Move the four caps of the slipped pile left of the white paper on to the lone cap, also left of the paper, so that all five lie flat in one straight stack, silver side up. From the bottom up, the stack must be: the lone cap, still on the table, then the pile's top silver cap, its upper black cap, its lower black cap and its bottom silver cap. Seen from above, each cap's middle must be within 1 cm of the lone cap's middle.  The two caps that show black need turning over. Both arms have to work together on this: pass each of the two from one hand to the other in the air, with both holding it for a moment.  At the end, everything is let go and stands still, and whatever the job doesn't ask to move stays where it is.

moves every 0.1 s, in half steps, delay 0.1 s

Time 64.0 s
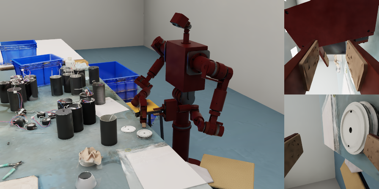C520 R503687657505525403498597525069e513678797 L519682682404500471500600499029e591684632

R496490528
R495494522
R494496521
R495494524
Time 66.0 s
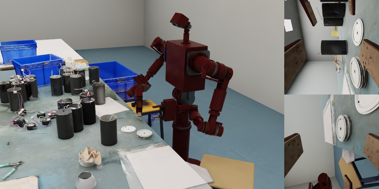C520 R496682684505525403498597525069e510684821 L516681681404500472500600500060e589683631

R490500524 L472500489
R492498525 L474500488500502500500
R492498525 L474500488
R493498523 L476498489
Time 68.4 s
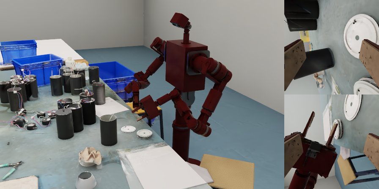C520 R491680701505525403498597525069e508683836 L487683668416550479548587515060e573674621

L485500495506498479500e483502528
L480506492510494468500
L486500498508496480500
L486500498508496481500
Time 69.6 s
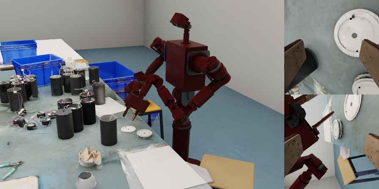C520 R491680701505525403498597525069e508683836 L477685664452586483579551533060e552664634

L489500496507496485500
L490500497506496487500
L491502495504498487500e478474491
L492502498504498489500e476472489
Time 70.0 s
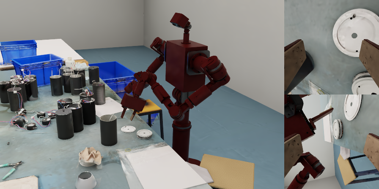C520 R491680701505525403498597525069e508683836 L475685664462592486584540537060e547660636

L493500496503498490500
L492500498503498490500
L492500498505498491500
L494500498504498493500
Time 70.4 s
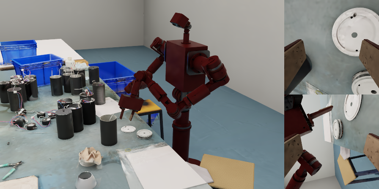C520 R491680701505525403498597525069e508683836 L474685662469594488586533540060e544656634

L496502499502498494500e489482488
L498504499502500494500e488480486
L497502497502500494500
L497502497502498494500
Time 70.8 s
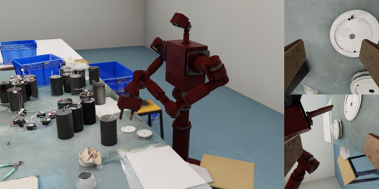C520 R491680701505525403498597525069e508683836 L474686662474596489587528541060e541653634

L496502499502500492500
L496502499502500492500
L496502499502498494500
L498504499504498495500e491482487
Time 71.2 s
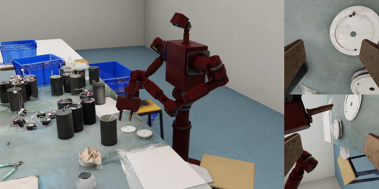C520 R491680701505525403498597525069e508683836 L473687661479597490588523542060e540650633

L498502499504500495500e490480484
L495502496502500494500
L496502499502500494500
L498502499
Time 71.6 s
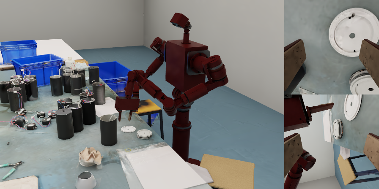C520 R491680701505525403498597525069e508683836 L472688661484598492589518543060e538648632

hold
Le495492494
Le497492495
hold
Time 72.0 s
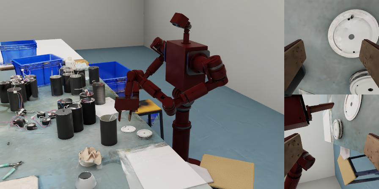C520 R491680701505525403498597525069e508683836 L472688662484598493589517542060e538647632

hold
hold
hold
L491504495500498500468
L484508491499498502468
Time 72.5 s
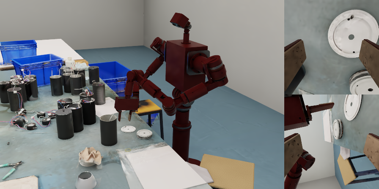C520 R491680701505525403498597525069e508683836 L472688662484598493589518543038e538647632

L483510488497498503490
L485510489497498503500
L483512488499498504500
L484514491499498504500
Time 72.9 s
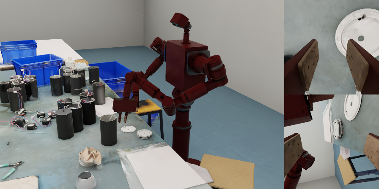C520 R491680701505525403498597525069e508683836 L468690660481598492588520544030e538646632

L484514491e499492489
L484514491499498504500e498490487
L485514489498498506500
L486516490497498503500
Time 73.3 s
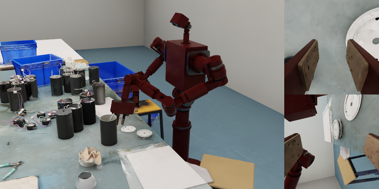C520 R491680701505525403498597525069e508683836 L464693658478597490586524544030e538645630

L488518492497498503500
L488518492
L491520495499498502500
L495522496
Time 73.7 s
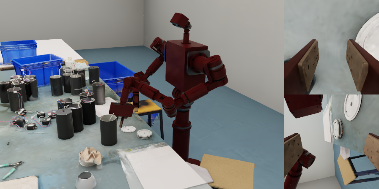C520 R491680701505525403498597525069e508683836 L462697656477597489585526545030e538646630

L495524496
L495522496
L498518499
L502516501
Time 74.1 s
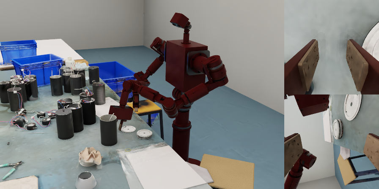C520 R491680701505525403498597525069e508683836 L461701655477597488585526546030e539648631

L504512501
L506510502e504500489
L509504505e504498489
L510500507
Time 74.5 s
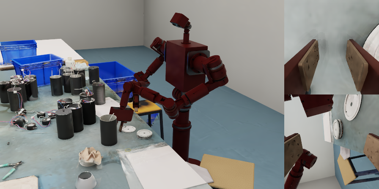C520 R491680701505525403498597525069e508683836 L462703656476596488585527546029e540649630

L520502510
L526500512
L526502512
L525502514
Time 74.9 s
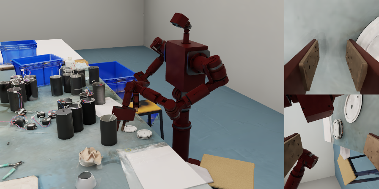C520 R491680701505525403498597525069e508683836 L466703659476596488585527546029e541650629

L525500514
L515502507
L515502507
L522500511
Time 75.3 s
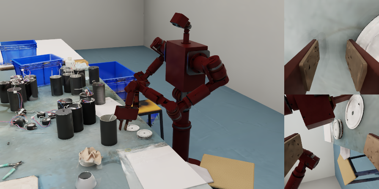C520 R491680701505525403498597525069e508683836 L470703661476596488585527546028e543653629

L526502512
L526502512
L527502515
L516502509
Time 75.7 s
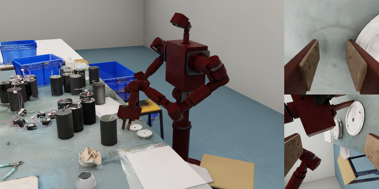C520 R491680701505525403498597525069e508683836 L475703664476596488585527546028e545655629

L515502507
L522500511
L525500514
L525500514
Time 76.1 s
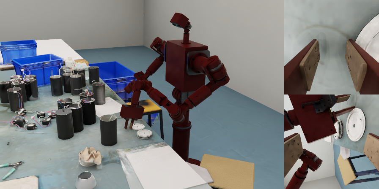C520 R491680701505525403498597525069e508683836 L479703666476596489585527546028e546657629

L526502512
L515502507
L517502507
L524500511
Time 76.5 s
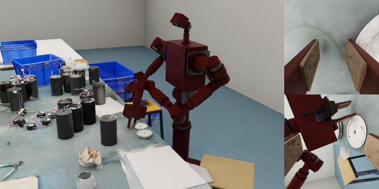C520 R491680701505525403498597525069e508683836 L483703668476596488585527546028e548659629

L525500514
L525502514
L525502514
L517500507
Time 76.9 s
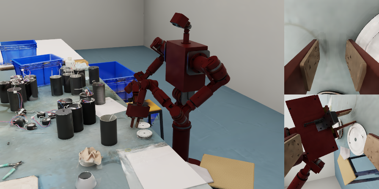C520 R491680701505525403498597525069e508683836 L488703670476596488585527546028e550661630

L504490501
L498478499
L498474499
L507478504496510513500
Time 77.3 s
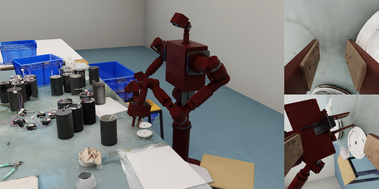C520 R491680701505525403498597525069e508683836 L489700670476596488585527546028e550661630

L514482509490518524500
L513492506493510517500
L514494509495512517500
L518492510493518523500
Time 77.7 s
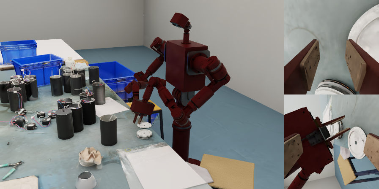C520 R491680701505525403498597525069e508683836 L492696672461591486584542535028e553663628

L513496504495512515500
L515496507495514517500
L520494510495520524500
L515496507497512516500
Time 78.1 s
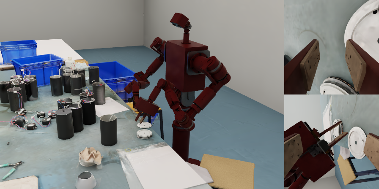C520 R491680701505525403498597525069e508683836 L495695674445583489580556523028e559666623

L515498507497510516500e536522490
L522496511497518524500e553530483
L519500508497512516500
L517500505497510516500
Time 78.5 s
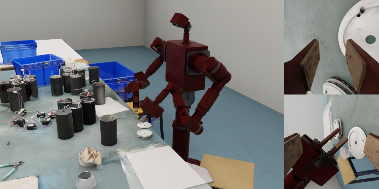C520 R491680701505525403498597525069e508683836 L499695675435575492574566514028e567670619

L522498509497514524500
L517500505498510520500e555522485
L519500506498506520500e562528494
L526500510499504525500
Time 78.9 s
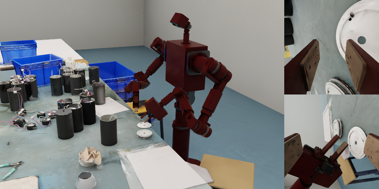C520 R491680701505525403498597525069e508683836 L502693677422562496562578508028e576673616

L524502510500506521500
L523502507497502522500
L525502508496498526500e565522507
L523504507497498522500e564522511
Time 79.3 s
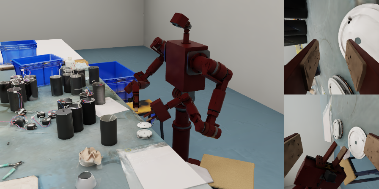C520 R491680701505525403498597525069e508683836 L507693679412547496546588505028e587677615

L525506508497496522500
L526508510497494524500
L522506509498494520500
L519506508496492520500
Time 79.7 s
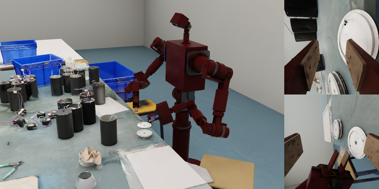C520 R491680701505525403498597525069e508683836 L512694681405531492531595506028e596680618

L519508508496492520500e529514528
L519506508497492518500e525512527
L513506504496494511500
L511506505496494511500
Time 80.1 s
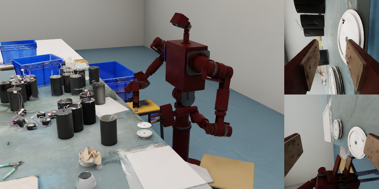C520 R491680701505525403498597525069e508683836 L515695681403519485518598504028e600682623

L511508505498494514500
L511508505496494513500
L509506505496494511500
L509506505497496510500
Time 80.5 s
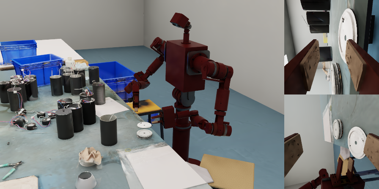C520 R491680701505525403498597525069e508683836 L517697682402509480508600502028e601684626

L507504504498498506500
L504506501499498504500
L502508501499496502500
L504508501
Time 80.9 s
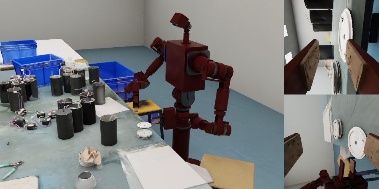C520 R491680701505525403498597525069e508683836 L518698682403505478505600501028e601684629

L503508503499498502500
L501506503
L502506501499498502500
L502506501
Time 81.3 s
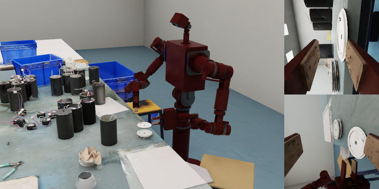C520 R491680701505525403498597525069e508683836 L518699682403503476503600501028e601685631

L502504501499498502500
L502504501
L501506503
L501506503499498502500
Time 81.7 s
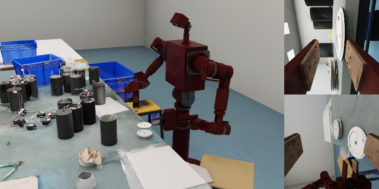C520 R491680701505525403498597525069e508683836 L518700683403502475502600500028e601685632

L502506501
L504504501
L504504501499498502500
L502506501
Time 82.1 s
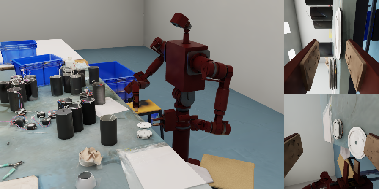C520 R491680701505525403498597525069e508683836 L519701683404501473501600500028e601685633

L501506503
hold
hold
hold
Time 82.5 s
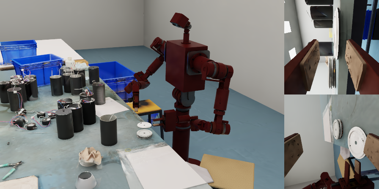C520 R491680701505525403498597525069e508683836 L519702683404500473501600500028e601686634

hold
L492508500
L484514497
L484508497
L486502498
L487500496
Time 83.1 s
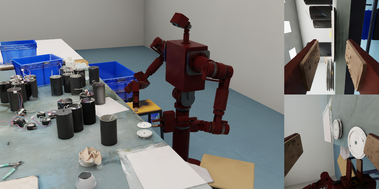C520 R491680701505525403498597525069e508683836 L517703682404500473500600500028e600686634

L485502495
L485502495
L487500496
L492500498500500500472
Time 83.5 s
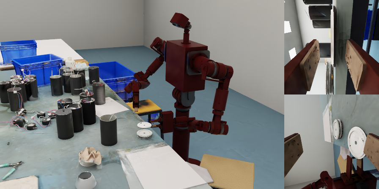C520 R491680701505525403498597525069e508683836 L514703681404500473500600500028e598685634

L498500499500500500472
hold
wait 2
L500488500
L500476500
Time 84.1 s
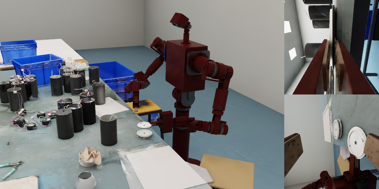C520 R491680701505525403498597525069e508683836 L513703681404501473501600500005e598685634

L498478499
L498478499
L500474500
L500480500
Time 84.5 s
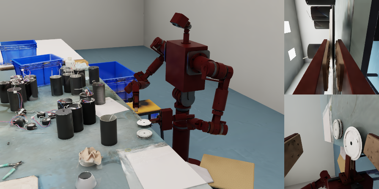C520 R491680701505525403498597525069e508683836 L513698682404501473501600501005e597685633

L500492500
hold
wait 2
L498492485501494498496e500500500
L495476448505480489496e504500495
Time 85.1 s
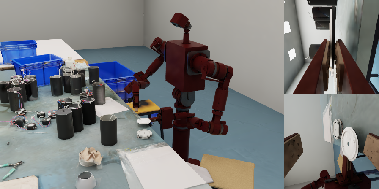C520 R491680701505525403498597525069e508683836 L513696681404501472501600501005e597685632

L497464409511468478496e505498489
L505460389516464469496e507498485
L514466393516468467496e509498486
L521474412517476472496e507498490
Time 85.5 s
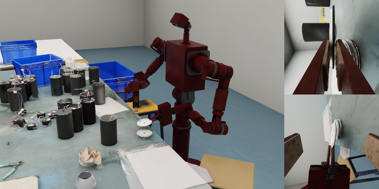C520 R491680701505525403498597525069e508683836 L513687660416523451519597512005e598684630

L517484446512486483496e504498493
L505496483504496493496e501500498
hold
hold
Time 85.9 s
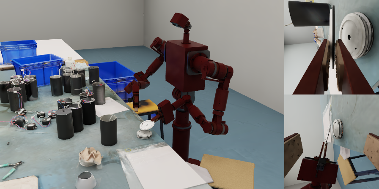C520 R491680701505525403498597525069e508683836 L515685653421532447526595518005e599684628

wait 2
L495508494500504500496
L489516488500506500496
L488520486500500500496
L488520486
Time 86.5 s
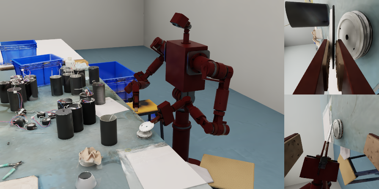C520 R491680701505525403498597525069e508683836 L514688651421532448527595518005e600683626

L490516491500496500496
L494510494e510504507
L495508496e513504506
L498504499499500502514
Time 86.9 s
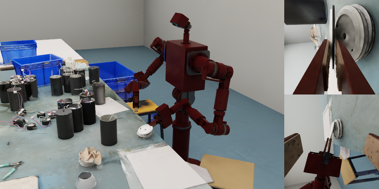C520 R491680701505525403498597525069e508683836 L513691649422532447527595518005e601683626

L498496499497500503514
L498494499497500503518
L498494499496500505514
L498494499496500505518
